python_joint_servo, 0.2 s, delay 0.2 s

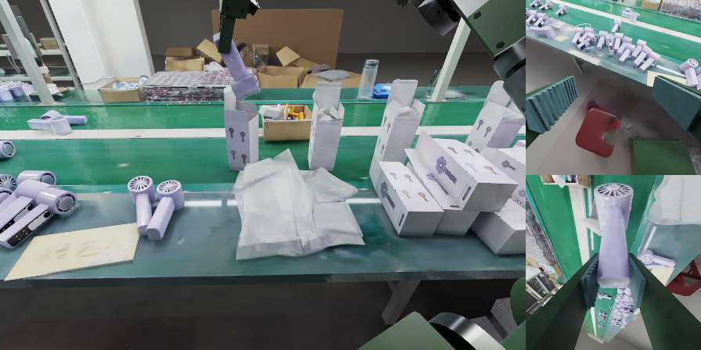R joints 34 81 17 -38 88 107 137, 687 -211 355, 38 11 -92, -90 28 -33, 27. L joints -128 23 76 -141 -106 72 -57, 422 473 284, 77 -1 -63, 1 -100 4, 86. Torso joints 427. Base. Head -27 34. Camera 131 -24 420, 74 -37 -56, -45 -89 0
right.servo_j([0.592, 1.411, 0.297, -0.660, 1.535, 1.876, 2.398])
right.gripper.move(0.027)
left.servo_j([-2.240, 0.406, 1.318, -2.468, -1.850, 1.264, -0.989])
left.gripper.move(0.086)
torso.move(0.427)
base.move(0.000, 0.000, 0.000)
head.move(-0.465, 0.599)

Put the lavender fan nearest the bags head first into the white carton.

right.servo_j([0.559, 1.343, 0.326, -0.670, 1.569, 1.833, 2.500])
right.gripper.move(0.000)
head.move(-0.463, 0.598)
